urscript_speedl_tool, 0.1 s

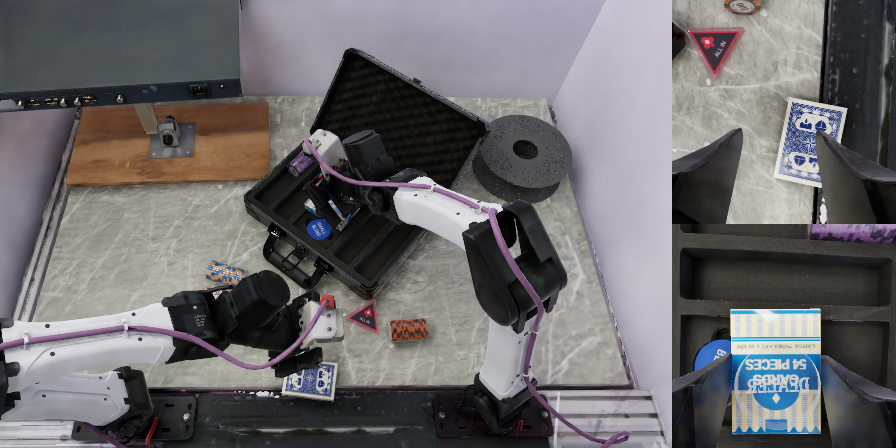R 10 872 576, -57 67 47, 61 -5 79, 64. L -14 853 275, 78 63 7, 7 3 -100, 57. Camera 958, 2 86 51, 100 -2 0

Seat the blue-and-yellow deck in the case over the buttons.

speedl(in_tool([0.003, -0.072, -0.008, -0.04, -0.11, -0.05]), a=5) # right
rq_move(108) # right
speedl(in_tool([0.000, 0.000, 0.000, 0.00, 0.00, 0.00]), a=5) # left
rq_move(88) # left
